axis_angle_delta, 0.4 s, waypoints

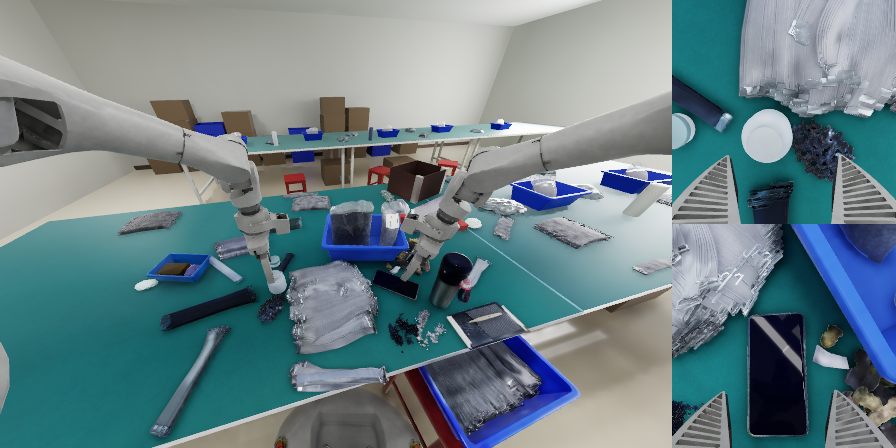R 527 -216 108, 11 21 -97, 89 -46 0, 90. L 495 272 131, 0 0 -100, -92 -39 0, 91. Base. Camera 52 26 628, 82 2 -57, 2 -100 -1

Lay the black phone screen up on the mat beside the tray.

right position: 0.5 2.7 -8.0; rotation: 0.65 -0.05 0.76 1.4; gripper: 9.2
left position: 0.0 0.0 0.0; gripper: 9.2
base: 0.0 0.0 0.0
